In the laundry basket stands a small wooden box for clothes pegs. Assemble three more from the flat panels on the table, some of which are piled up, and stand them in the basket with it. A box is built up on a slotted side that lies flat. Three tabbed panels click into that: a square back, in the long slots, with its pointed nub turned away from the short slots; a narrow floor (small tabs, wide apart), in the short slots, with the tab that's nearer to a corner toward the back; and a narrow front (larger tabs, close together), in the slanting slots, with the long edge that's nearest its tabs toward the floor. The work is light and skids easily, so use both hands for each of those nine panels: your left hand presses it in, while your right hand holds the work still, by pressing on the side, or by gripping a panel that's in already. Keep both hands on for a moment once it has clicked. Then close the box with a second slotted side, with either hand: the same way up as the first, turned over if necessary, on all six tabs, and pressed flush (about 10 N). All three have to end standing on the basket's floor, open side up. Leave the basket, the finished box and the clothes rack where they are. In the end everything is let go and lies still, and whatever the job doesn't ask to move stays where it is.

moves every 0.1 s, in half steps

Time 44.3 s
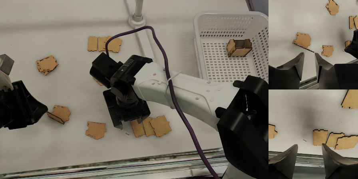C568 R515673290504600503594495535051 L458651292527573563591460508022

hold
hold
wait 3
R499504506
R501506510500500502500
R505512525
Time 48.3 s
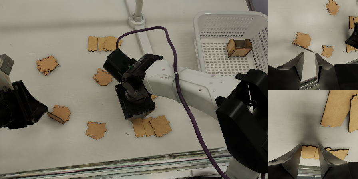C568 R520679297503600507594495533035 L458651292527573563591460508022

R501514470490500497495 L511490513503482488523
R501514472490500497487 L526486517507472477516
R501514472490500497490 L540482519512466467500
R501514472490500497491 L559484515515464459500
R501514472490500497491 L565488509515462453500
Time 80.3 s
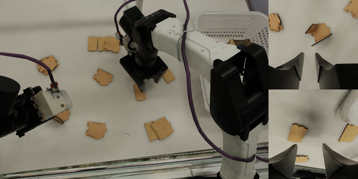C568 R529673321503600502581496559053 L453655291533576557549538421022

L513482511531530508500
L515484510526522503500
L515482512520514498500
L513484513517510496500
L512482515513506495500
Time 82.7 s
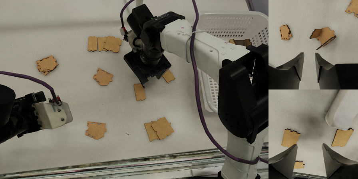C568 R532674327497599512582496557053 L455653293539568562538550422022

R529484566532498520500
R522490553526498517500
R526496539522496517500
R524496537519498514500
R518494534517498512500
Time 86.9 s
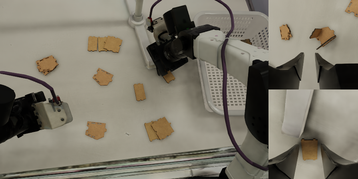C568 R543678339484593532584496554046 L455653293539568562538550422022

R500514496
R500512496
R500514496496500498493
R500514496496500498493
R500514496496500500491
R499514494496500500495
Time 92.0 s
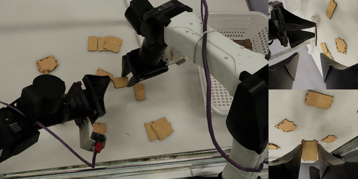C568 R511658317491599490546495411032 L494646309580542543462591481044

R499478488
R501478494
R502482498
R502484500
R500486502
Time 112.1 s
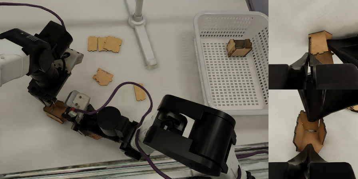C568 R464676296409520537538500592000 L457667299495600504590507457002

R509520495497500494500 L504568504
R509520495497500494500 L504566504
R509520495497500494500 L506564505
R509520495497500492500 L506564505
R509520495497500494500 L504560502494500501499
R509520495497500494500 L502554498492500501499
R509520495497500494500 L502542500494500501499
R509520495497500492500 L502532500
R509520495497500492500 L504528500494500499499
R509520495497500494500 L504526502496500500499
R509520495497500494500 L504530500494502499499
R509520495497500494500 L502530500494500499499
R509520495497500494500 L504530500494500499499
R509520495497500492500 L504530500494500499499
R509520495497500492500 L504530500494500499499
R509520495497500492500 L502530500494500499499
R509520495497500494500 L504530500494500499499
R509520495497500494500 L504530500494500499499
R509520495497500494500 L504530500494500499499
R509520495497500494500 L502530500494500499499
R509520495497500492500 L504530500494500499499
R509520495497500492500 L504530500494500499499
R509520495497500494500 L504530500494500499499
R509520495497500494500 L502528500494500499499
R509520495497500494500 L502524498492500501499
R509520495497500494500 L502518498494500499499
R509520495497500494500 L502512498
R509520495497500492500 L502506498
R509520495497500492500 L502500496
R509520495497500492500 L502492498
R509520495497500494500 L502486500
R509520495497500494500 L504484502496502498499
R509520495497500494500 L506482505498502498499
R511520495497500492500 L504484502
R511520495497500492500 L504484502
R509520495497500494500 L504484502
R509520495497500494500 L504484502
R509520495497500494500 L504484502
R509520495497500494500 L504486502
R509520495497500494500 L502488502
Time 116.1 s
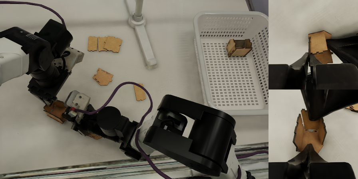C568 R464676297409520537538500592000 L458666300496600505590506457002

R509520495497500494500 L500494498
R509520495497500492500 L497498494
R509520495497500492500 L497500494
R509520495497500492500 L495500493
R509520495497500492500 L495500493
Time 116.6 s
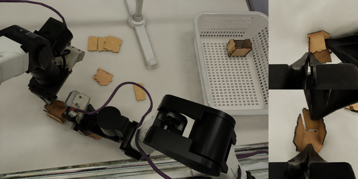C568 R464676297409520537538500592000 L458665300497600505590505456002

R509520495497500494500 L495500493
R509520495495500493500 L494500495
R509520495497500492500 L496500496
R509520495497500492500 L496500498
R509520495497500492500 L496500498
R509520495497500494500 L496500498
R509520495497500494500 L496500498
R509520495497500494500 L496500498
R509520495497500492500 L496500498
R509520495497500494500
R509520495497500494500
R509520495497500494500
R509520495497500492500
R509520495497500494500
R509520495497500492500 L502502504
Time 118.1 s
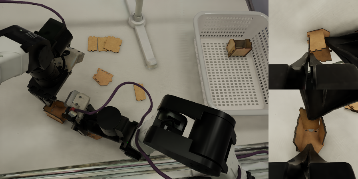C568 R464676296409520537538500592000 L458665299496600503590505456002

R509520495497500494500 L501502506
R509520495497500494500 L501504506
R509520495497500492500 L501506508504500498499
R509520495497500492500 L499510506
R509520495497500494500 L499516506
R509520495497500494500 L500518504
R509520495497500494500 L500522502
R509520495497500492500 L498520502
R509520495497500492500 L498518502502500500499
R510520497497500494500 L500516502
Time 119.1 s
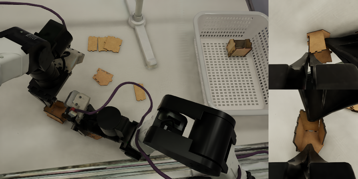C568 R464676296409520537538500593000 L458666299496600503590505456002

R510520497497500494500 L500516504
R510520497497500494500 L500522504
R509520495497500494500 L500528504
R509520495497500492500 L500534504
R508520497497502492500 L500538504
R508520497497502494500 L499546506
R510520497497502494500 L501556506
R510520497497502492500 L500564504500500502499
R508520497497502492500 L498572500498500504499
R508520497497502492500 L498572500
R510520497497502492500 L496572500
R510520497497502492500 L498568504
R510520497497502494500 L498568504
R510520497497502494500 L496564500498500504499
R510520497497502492500 L494558495496500504499
R510520497497502492500 L496546498
R510520497497502492500 L496538498498500504499
R510520497497502492500 L496536498
R510520497497502492500 L498532500500500502499
R510520497497502492500 L498532500
R508520497497502494500 L496532500
R510520497497502494500 L496532500
R510520497497502492500 L496532500
R510520497497502492500 L498532500
R508520497497502492500 L498532500
R510520497497502492500 L498532500
R508520497497502492500 L498532500
R510520497497502492500 L498532500
R510520497497502492500 L496532500
R510520497497502494500 L496532500
R510520497497502492500 L496532500
R508520497497502492500 L498532500
R510520497497502492500 L498530500
R510520497497502492500 L496526498
R510520497497502492500 L496520500
R510520497497502492500 L496514500
R508520497497502494500 L496508498
R510520497497502492500 L496502498
R510520497497502492500 L498494500
R510520497497502492500 L498488502502500500499
R508520497497502494500 L499486506
R510520497497502492500 L501486508506498499499
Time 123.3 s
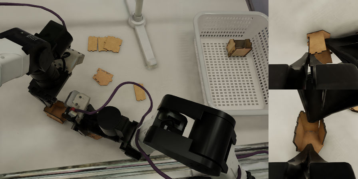C568 R464676296409520537538500593000 L458666299496600503590505456002

R510520497497502492500 L499488508
R510520497497502492500 L499492506506498499499
R508520497497502494500 L499494506
R510520497497502492500 L497494506
R510520497497502492500 L498494504
R510520497497502492500 L498494504
R508520497497502494500 L498494504
R510520497497502494500 L498494504
R510520497497502494500 L498494504
R510520497497502492500 L498496504
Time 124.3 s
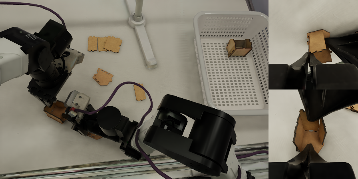C568 R464676296409520537538500593000 L458666299496600503590505456002

R508520497497502492500 L498498504
R510520497497502492500 L498498504
R510520497497502492500 L498498504
R510520497497502492500 L498500504
R510520497497502492500 L498500504
R510520497497502492500
R510520497497502492500
R508520497497502494500
R510520497497502492500
R510520497497502492500 L500502504
R510520497497502492500 L501502506
R510520497497502492500 L501506506502498500499
R510520497497502494500 L501510508
R510520497497502492500 L499512506
R510520497497502492500 L500516504
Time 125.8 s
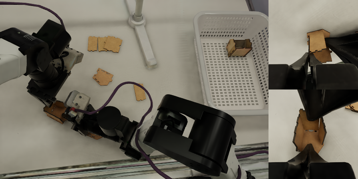C568 R464676296409520537538500593000 L458665299497600504590504457002

R510520497497502492500 L500516504
R510520497497502492500 L500516504
R510520497497502494500 L499516506
R510520497497502494500 L499518506
R510520497497502494500 L499522506
R508520497497502492500 L499526506500500504499
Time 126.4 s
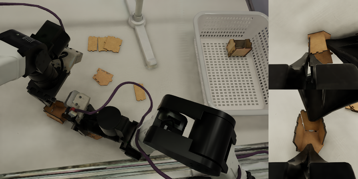C568 R464676296409520537538500593000 L457667299497600506590505458002

R508520497497502492500 L500528500
R510520497497502492500 L504530500
R510520497497502492500 L504540500
R510520499497502492500 L504550502496502504499
R510520497497502494500 L504558498494502503499
R510520497497502494500 L502566496491502505499
R510520497497502494500 L501566494491502505499
R510520497497502492500 L501566494491502505499
R510520497497502492500 L504560498494502503499
R508520497497502492500 L504560498494502503499
R510520497497502492500 L502554496491502505499
R510520497497502494500 L501548492491502505499
R510520497497502492500 L501538494491502505499
R510520497497502492500 L501528494493502505499
R510520497497502492500 L501528494494502503499
R510520497497502494500 L502524496494502503499
R510520497497502494500 L502526496494502503499
R510520497497502492500 L502526496494502503499
R510520497497502492500 L502526496494502503499
R510520497497502492500 L502526496494502503499
R510520497497502494500 L502526496494502503499
R510520497497502494500 L502526496494502503499
R510520497497502494500 L502526496494502503499
R510520497497502492500 L502526496494502503499
R510520497497502492500 L502526496494502503499
R510520497497502492500 L502526496494502503499
R510520497497502492500 L502526496494502503499
R510520497497502494500 L502526496494502503499
R510520497497502492500 L502526496494502503499
R510520497497502494500 L502532498496502504499
R510520497497502492500 L502536498
R510520497497502492500 L502552500496502504499
R510520497497502492500 L500566504494500503499
R510520497497502494500 L502576502491502505499
R510520497497502494500 L504582500489502505499
R510520497497502492500 L506578499491502505499
R510520497497502492500 L509578495491502505499
R510520497497502492500 L505576494491502505499
R510520497497502494500 L499576492491502505499
R510520497497502494500 L498576496491502505499
R510520497497502492500 L502576498491502505499
R510520497497502492500 L502576498491502505499
R510520497497502492500 L502576498491502505499
R510520497497502492500 L500574496491502505499
R510520497497502494500 L501572492489502505499
R510520497497502492500 L499558490489502505499
R510520497497502492500 L499544490489502505499
R510520497497502492500 L501532494491502505499
R510520497497502494500 L502520498496502504499
R510520497497502494500 L502524496494502503499
R510520497497502494500 L502524496494502503499
R510520497497502492500 L502526496494502503499
R510520497497502492500 L502526496494502503499
R510520497497502492500 L502526496494502503499
R510520497497502492500 L502526496494502503499
R510520497497502492500 L502526496494502503499
R510520497497502494500 L502526496494502503499
R510520497497502494500 L502526496493502505499
R510520497497502492500 L502526496493502505499
R510520497497502492500 L502526496494502503499
R510520497497502492500 L502526496494502503499
R510520497497502494500 L502526496494502503499
R510520497497502494500 L502526496493502505499
R510520497497502494500 L502526496493502505499
R510520497497502492500 L502522496494502503499
R510520497497502492500 L500520496494502503499
R510520497497502492500 L500512498496502502499
R510520497497502492500 L500504498498500500499
R510520497497502494500 L500502500
R510520497497502494500 L500500500500500500499
R510520497497502492500
R510520497497502492500
R510520497497502492500
R510520497497502494500
R510520497497502494500 L500500500500500500514
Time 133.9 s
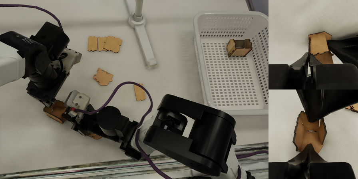C568 R464676296409520537538500593000 L457667299497600506591505459003

R510520497497502492500 L500500500500500500508
R510520497497502492500 L500500500500500500506
R510520497497502492500 L508500497
R510520497497502494500 L508500499
R510520497497502492500 L506500499
R510520497497502492500 L504500500
R510520497497502492500
R510520497497502492500 L500500496498502502500
R510520497497502494500 L499500492496504502500
R510520497497502492500 L497498490492506503500
R510520497497502492500 L497498488489508505500
R510520497497502492500 L497498488489508505500
R510520497497502494500 L497498490489508505500
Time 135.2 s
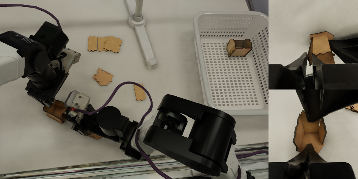C568 R464676296409520537538500593000 L456667299496600506591506459009

R510520497497502492500 L497498490489506505500
R510520497497502492500 L499498490489506505500
R510520497497502492500 L499498490491506505500
R510520497497502494500 L499496490492506503500
R510520497497502494500 L499498490496504502500
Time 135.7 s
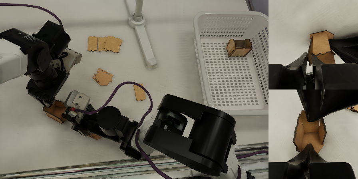C568 R464676296409520537538500593000 L456667299495600504590506457008

R510520497497502492500 L499498492
R510520497497502492500 L499498492
R510520497497502492500 L499498492
R510520497497502494500 L501498494
R510520497497502494500 L501498494
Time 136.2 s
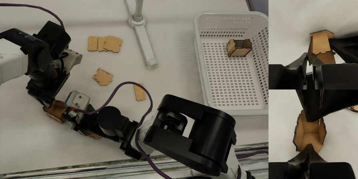C568 R464676296409520537538500593000 L456667299495600503590506456008

R510520497497502494500 L500498496
R510520497497502492500 L500498500500498500492
R510520497497502492500 L500498502500498500492
R510520497497502492500
R510520497497502492500 L496500504
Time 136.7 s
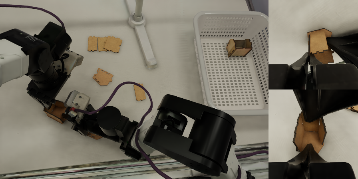C568 R464676296409520537538500593000 L457667298495600502590505456002

R510520497497502492500 L496498504
R510520497497502492500 L496500504
R510520497497502494500 L498498504
R510520497497502494500 L498498504
R510520497497502494500 L498498502
R510520497497502492500 L496496502
R510520497497502492500 L498494502
R510520497497502492500 L498492502
R510520497497502494500 L500492502
R510520497497502494500 L500492502
R510520497497502492500 L502494502
R510520497497502492500 L502496502
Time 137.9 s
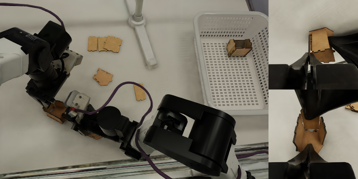C568 R464676296409520537538500593000 L456666298494600502589506456002

R510520497497502492500 L504496500
R510520497497502494500 L504498500
R510520497497502494500 L504498500
R510520497497502492500 L504498502
R510520497497502492500 L504498502
R510520497497502494500 L504498502
R510520497497502494500
R510520497497502492500
R510520497497502492500
R510520497497502492500
R510520497497502494500
R510520497497502494500 L500498498
R510520497497502494500
R510520497497502492500 L502500496498498500499
R510520497497502492500 L504500496496498500499
R510520497497502492500 L504500498
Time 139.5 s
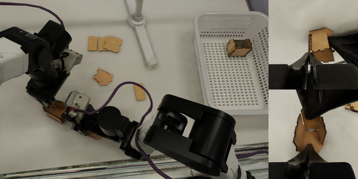C568 R464676296409520537538500593000 L456666298494600502590506457002

R510520497497502494500 L504500500496496500499
R510520497497502494500 L504504500
R510520497497502492500 L502506498
R510520497497502492500 L500508498
R510520497497502492500 L500510496
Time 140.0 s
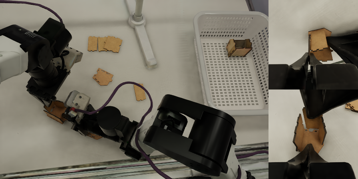C568 R464676296409520537538500593000 L457665299495600502591506458003

R510520497497502494500 L500510498
R510520497497502494500 L500508498
R510520497497502492500 L498504498
R510520497497502492500
R510520497497502492500
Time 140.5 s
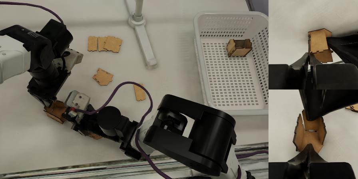C568 R464676296409520537538500593000 L457666299494600500591505458003

R510520497497502494500
R510520497497502494500
R510520497497502494500
R510520497497502492500
R510520497497502492500
R510520497497502492500
R510520497497502494500 L500500500
R510520497497502494500
R510520497497502492500 L500502500500502500499
R508520497497502492500 L500504498
R508520497497502492500 L500508498500504502499
R510520497497502494500 L498510496
R510520499497502494500 L498512496
R510520497497502494500 L497514494496504504499
R510520497497502492500 L497514494496504504499
R510520497497502492500 L497514494496504504499
R510520497497502492500 L497514494498504504499
R510520497497502492500 L499512494
R510520497497502494500 L498514496
R510520497497502494500 L500516500
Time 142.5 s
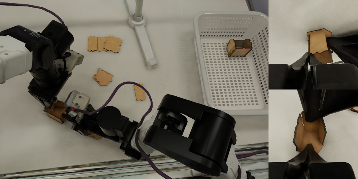C568 R464676296409520537538500593000 L457667298493600499590506457003

R510520497497502494500 L498522502
R510520497497502492500 L500526502
R508520497497502492500 L502532504
R508520497497502492500 L503540506
R510520497497502494500 L501550506
R510520497497502494500 L502560504
R510520497497502492500 L502564502498502500499
R510520497497502492500 L500568500
R510520497497502492500 L502566504
R510520497497502494500 L502566504
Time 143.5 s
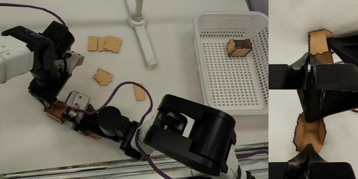C568 R464676296409520537538500593000 L457667298493600498590506456003

R510520497497502494500 L500564502498500502499
R510520497497502494500 L500562500
R510520497497502492500 L498550498
R510520497497502492500 L496540496496500502499
R510520497497502492500 L498534498498500502499
R510520497497502492500 L500526500
R510520497497502494500 L498528498
R510520497497502494500 L498526500498500502499
R510520497497502492500 L500526500
R510520497497502492500 L498526500
R510520497497502492500 L498526498
R510520497497502492500 L498526498
R510520497497502492500 L498526500
R510520497497502494500 L498526500
R510520497497502494500 L498526498
R510520497497502492500 L498526498
R510520497497502492500 L498526498
R510520497497502492500 L498526498
R510520497497502494500 L498526500
R510520497497502492500 L500526500
R510520497497502492500 L498526498
R510520497497502494500 L502532504500500500499
R510520497497502494500 L503538508502500500499
R510520497497502494500 L503554508
R510520497497502492500 L505570511
R510520497497502492500 L503580508
R510520497497502492500 L502590504498500502499
R510520497497502492500 L503586506
R510520497497502492500 L503584506
R510520497497502492500 L503584506
R510520497497502494500 L503584506
R510520497497502492500 L500576500498498502499
R510520497497502492500 L497568494496498504499
R510520497497502492500 L496550496
R510520497497502492500 L496530496
R510520497497502492500 L500524500500498502499
R510520497497502492500 L500522500500498502499
R510520497497502492500 L498524500
R510520499497502494500 L498524500
R510520499497502494500 L498524498
R510520497497502492500 L498524498
R510520497497502492500 L500524500
R510520497497502492500 L498524498
R510520497497502494500 L498524500
R510520497497502494500 L498524500
R510520497497502492500 L500524500
R510520497497502492500 L498524500
R510520497497502492500 L498524500
R510520497497502492500 L498524498
R510520497497502492500 L498524498
R510520497497502494500 L498520498
R510520497497502494500 L496518496498498502499
R510520497497502492500 L496510496
R510520497497502492500 L496504496
R510520497497502492500 L498502496
R510520497497502492500 L498500498500498502499
R510520497497502492500
R510520497497502494500
R510520497497502494500
R510520497497502494500
R510520497497502492500
R510520497497502492500
R510520497497502492500
R510520497497502492500
R510520497497502492500 L500500498500500500517
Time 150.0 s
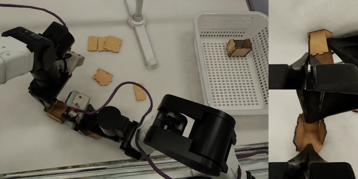C568 R464676296409520537538500593000 L457668298493600499590506456003

R510520497497502492500 L500500498500500500517
R510520497497502492500 L500500498500500500515
R510520497497502494500
R510520497497502494500
R510520497497502492500
R510520497497502492500
R510520497497502492500
R510520497497502492500
R510520497497502494500 L498494496498500500500
R510520497497502494500 L497486490496500502500
R510520497497502492500 L497468492496494500500
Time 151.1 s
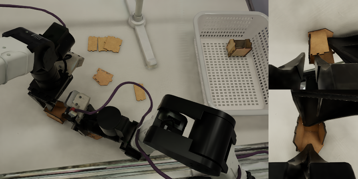C568 R464676296409520537538500593000 L456668297491600498590507456018

R510520497497502492500 L501452494498488500500
R510520497497502492500 L506446501502474498500
R510520497497502492500 L511444509506462497500
R510520497497502494500 L511454507508450497500
R510520497497502492500 L508464503508442497500
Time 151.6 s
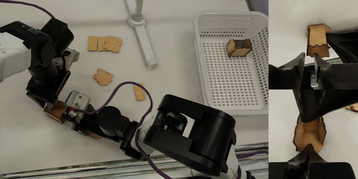C568 R464676296409520537538500593000 L458663297491600496595507470018

R510520497497502494500 L508472501506438497500
R510520497497502494500 L506476501506436497500
R510520497497502494500 L502480500504434498500
R510520497497502492500 L500484496504434498500
R510520497497502492500 L499488494502434498500
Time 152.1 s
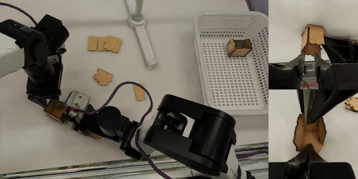C568 R464676296409520537538500593000 L460661297493600497600507501018

R510520497497502492500 L499488492502432498500
R510520497497502492500 L499488494502432498500
R510520497497502494500 L500488496502432498500
R510520497497502492500 L500488496502432498500
R510520497497502492500 L500490496504434498500
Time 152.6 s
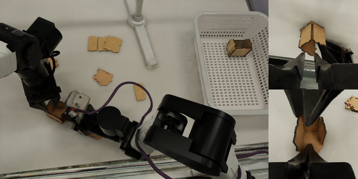C568 R464676296409520537538500593000 L461661296494600494591508540018

R510520497497502494500 L498490496504434498500
R510520497497502494500 L498490498504432498500
R510520497497502494500 L500490502504432498500
R510520497497502492500 L500490502504432498500
R510520497497502492500 L500490500504434498500
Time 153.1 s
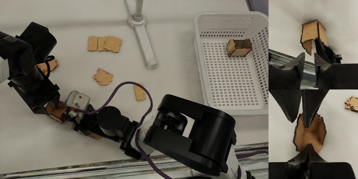C568 R464676296409520537538500593000 L462661295496600493571508570018

R510520497497502492500 L498490500504436498500
R510520497497502492500 L498490502504446498500
R510520497497502494500 L496492502504454498500
R510520497497502494500 L496494502502468498500
R510520497497502492500 L496494502502478498500
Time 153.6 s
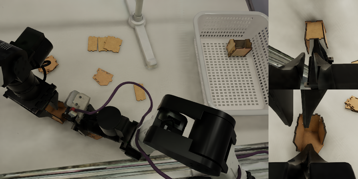C568 R464676296409520537538500593000 L462660295497600493550508586018

R508520497497502492500 L495492506502486498500
R510520497497502492500 L495494506502492500500
R510520497497502494500 L493492505504494500500
R510520497497502494500 L493492505504494500500
R510520497497502492500 L494494503
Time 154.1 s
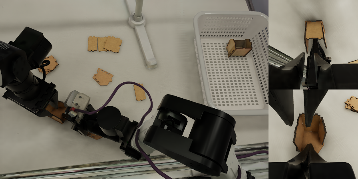C568 R464676296409520537538500593000 L462660295498600494547507588018

R510520497497502492500 L496496502
R510520497497502492500
R510520497497502494500
R510520497497502494500
R510520497497502492500
R510520497497502492500
R510520497497502492500
R510520497497502494500
R510520497497502494500 L500502502
R510520497497502494500 L500504504502500498500
R510520497497502492500 L496512504
R510520497497502492500 L494520503504500496500
